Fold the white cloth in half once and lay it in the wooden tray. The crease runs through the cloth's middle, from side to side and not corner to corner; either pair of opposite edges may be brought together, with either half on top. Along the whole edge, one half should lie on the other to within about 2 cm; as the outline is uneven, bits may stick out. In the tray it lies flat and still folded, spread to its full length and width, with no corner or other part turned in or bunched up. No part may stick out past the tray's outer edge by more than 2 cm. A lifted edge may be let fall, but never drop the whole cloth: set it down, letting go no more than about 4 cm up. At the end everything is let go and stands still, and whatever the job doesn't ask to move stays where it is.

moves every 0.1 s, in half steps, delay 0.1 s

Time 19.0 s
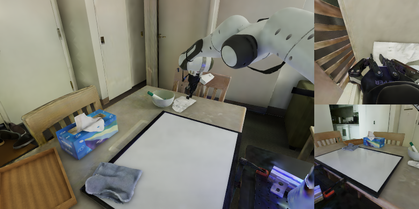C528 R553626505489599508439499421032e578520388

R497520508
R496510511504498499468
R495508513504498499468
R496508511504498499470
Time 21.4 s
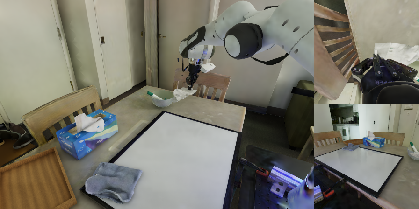C528 R553607504490599505437498422009e579512386

R515366412476510496491
R515352407476510496492
R512380421480508497492
R509416435485506499491
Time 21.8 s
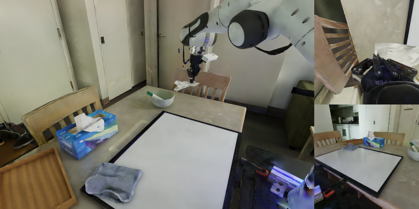C528 R554592498493600497434493425009e579504383

R508452450489504500492
R508476456490502498492
R506480460492502499492
R506478462492502499492
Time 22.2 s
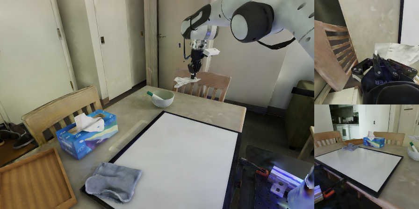C528 R554587495493600495433491426009e580500381

R503474467494502500492
R503478474
R502486482
R502498490
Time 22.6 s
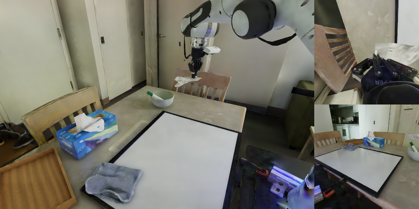C528 R555584491494600492433490427009e579497379

R501506498
R499510504
R497508508
R497504509
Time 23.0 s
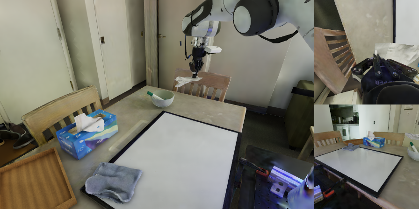C528 R555584489493599491432489427009e580495378

R497504509
R497504509
R497504509
R497504509
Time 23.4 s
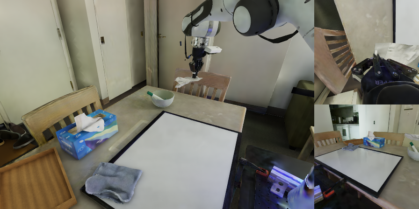C528 R555584489493599491432489427009e579495378

R497502509
R497502509
R497502509
R497500508
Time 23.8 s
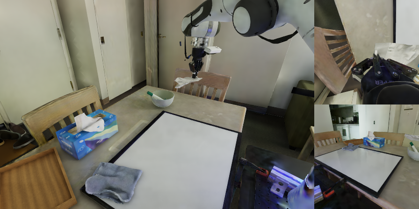C528 R555584490494599491432489427009e579496378

R498500506
hold
hold
hold
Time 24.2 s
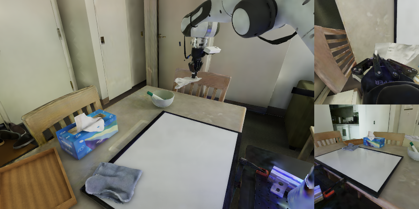C528 R555584491494599492433490427009e579497379

hold
hold
hold
hold
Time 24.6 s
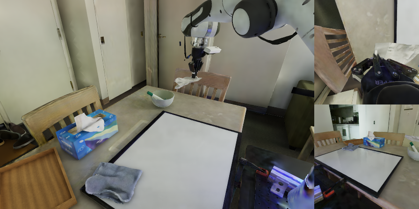C528 R555584491493599492432490427009e579496379

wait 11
R481476463497508503492
R463452427494516504492
R452438404493522506492
R451430389493524508492
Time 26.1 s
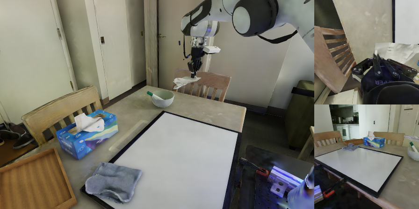C528 R552582489492599491431488429009e579494377

R457434384493524508492
R480454410494520504492
R482468410497522503492
R478478409497524503492
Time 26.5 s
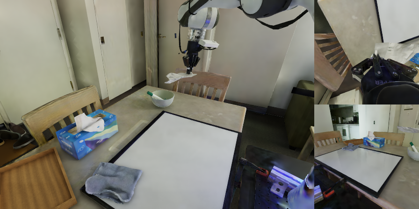C528 R544573477488599489426484435009e578484368

R470482402497526501492
R461484392497526501492
R458486389499526502492
R460490387500526500492
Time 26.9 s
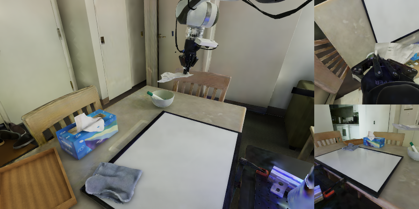C528 R537571467485598489420481443009e578477361

R480494410500522500492
R484496409501522498492
R484498409501522498492
R477498400501524496492
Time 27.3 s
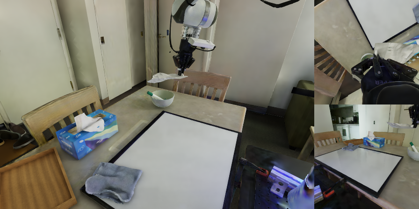C528 R529569457482598490415479451009e579471353

R484498415499518496492
R481498412501518496492
R480498410501520498492
R474498403501522498492
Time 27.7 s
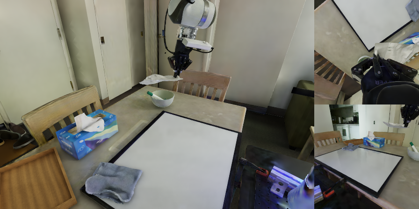C528 R522569447481598492412479458009e580467346

R484500415501518498492
R481498412501518498492
R479500411501520498492
R472500402501522498492
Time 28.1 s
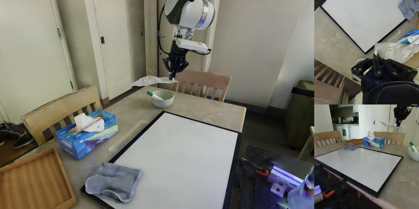C528 R516568437480598493408478466009e583464341

R482500417501516498492
R478500413501518498492
R477500411501518498492
R471500404501522498492
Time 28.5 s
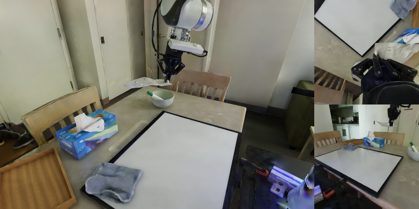C528 R509568428479598495406478474009e585462337

R479500418501516498492
R478500415503518499492
R478502413503518499492
R473502405503522499492
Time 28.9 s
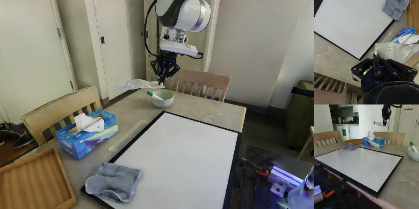C528 R503567418478597496404478482009e587460333

R483502419501516498492
R480502416501516498492
R478502415500518500492
R472502409502520501492
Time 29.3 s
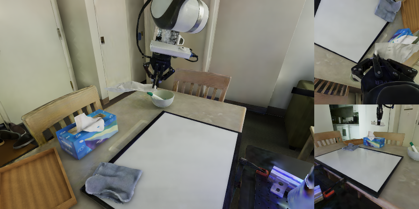C528 R496567408478597498403477490009e589459330

R481502423503516499492
R480502420503516499492
R479502418503518499492
R473502411502522501492
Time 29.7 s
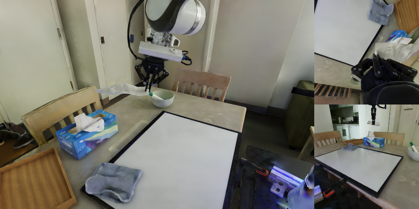C528 R489566399477597500403477498009e590458328

R483502425502516501492
R481502423502516501492
R480502420503518499492
R472502413503520499492
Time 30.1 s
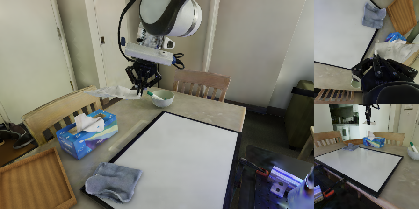C528 R483566389476597501403476506009e590458326

R483504425503516499492
R479504424502516501492
R478504426502518501492
R471504417502522501492
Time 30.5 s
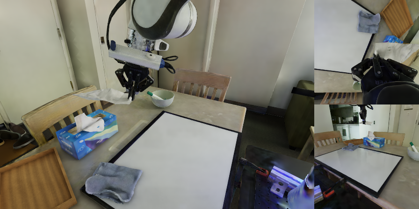C528 R476566379476597503404476514009e589458324

R480504431503516499492
R474504431503516499492
R470504431504518499492
R458504427504522501492
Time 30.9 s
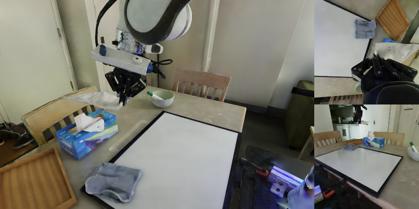C528 R471565368476597504406476523009e588458322

R466506443504516499492
R459510444503516499492
R452512446503518499492
R442512443504522499492
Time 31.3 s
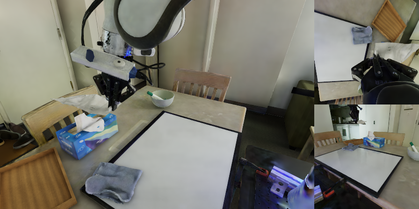C528 R464564359475597506408475530009e585459321

R431512439504524499492
R425514438504524499492
R424514445505524498492
R422516452505524498492
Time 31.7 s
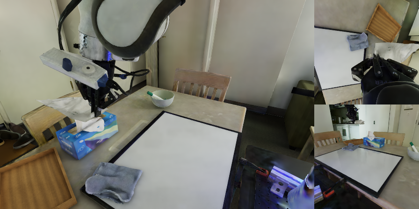C528 R454565350474596509412473540009e579461319

R419516460506526496492
R418516463506526496492
R412516468506526496492
R408518473505526498492
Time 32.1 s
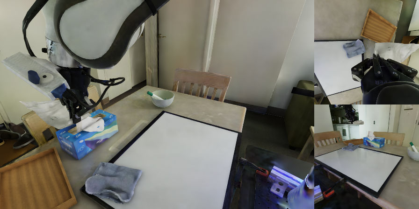C528 R442566344475596512418472550009e569466318

R405518476505526498492
R430516487506520496492
R429514489508520496492
R425512490508522496492
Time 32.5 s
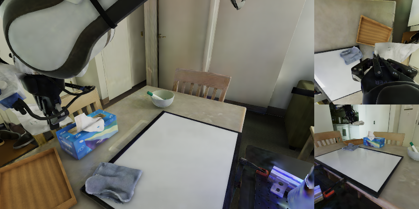C528 R429568340476596514424472558009e559473316

R417510489510524497492
R429510489510520497492
R433510490510518497492
R443510492509516499492
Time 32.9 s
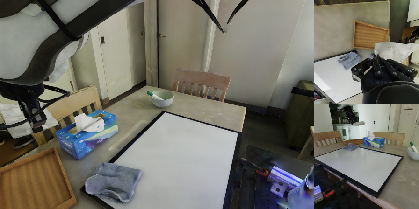C528 R419569338477596517429472565009e550481315

R449506494507514498492
R455504494507512498492
R463502495507512498492
R470502495507510498492
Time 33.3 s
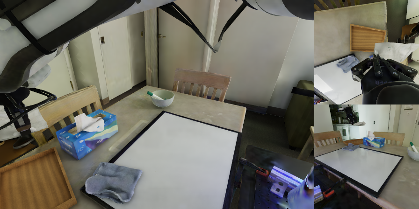C528 R411570337478596519433471568009e544489314

R475502493505510498492
R479502492505510498492
R479502492505510498492
R479502492505508498492
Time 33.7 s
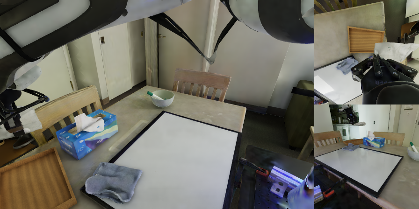C528 R408570337478595521435470570009e541494314

R486502493505508498492
R492502493505506498492
R498500493503506499492
R502498494
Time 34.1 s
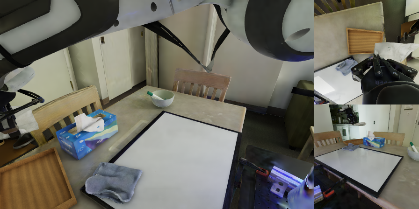C528 R405571336479595522436470571009e538498313

R504498495
R504498495
R505500493
R502500494
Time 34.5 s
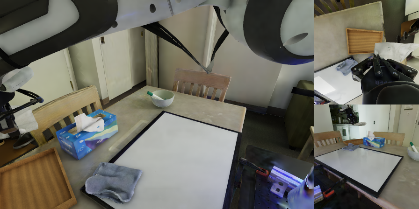C528 R405570336479595523437469572009e538498313

R501502496
hold
hold
hold
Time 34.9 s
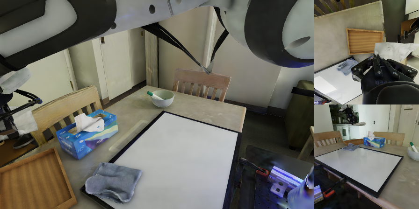C528 R405570335480595523438469572009e538498312

hold
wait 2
R502528490
R503556480499498497492
R504582472497500497492
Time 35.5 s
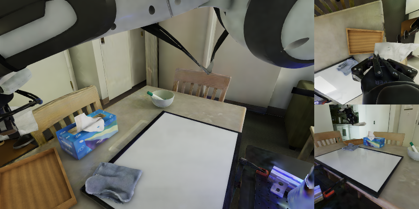C528 R405572335480595523438470572009e538499312

R503572475
R501576473496500501492
R504576472
R505580468496500501492
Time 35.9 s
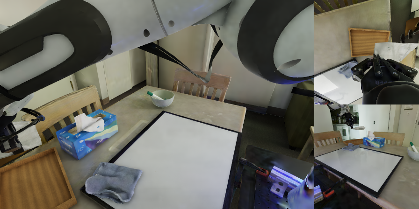C528 R406583332483596522437473573009e536503311

R512586466492500497492
R517590464491498497492
R516580468491498497492
R518582468489498496492
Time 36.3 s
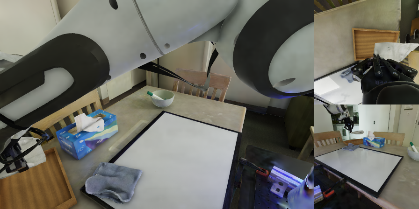C528 R409595327487597519436477574009e534506310

R521582467489498496492
R515570471490498498492
R513568477490498498492
R509560480492498499492
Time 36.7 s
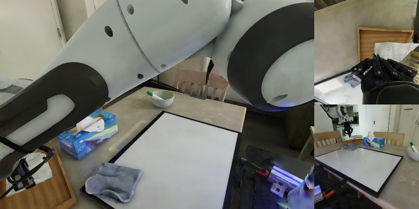C528 R412607324491598515436482575009e533510309

R506554483491498501492
R503542486493496502492
R500536489493496502492
R499530491493496502492
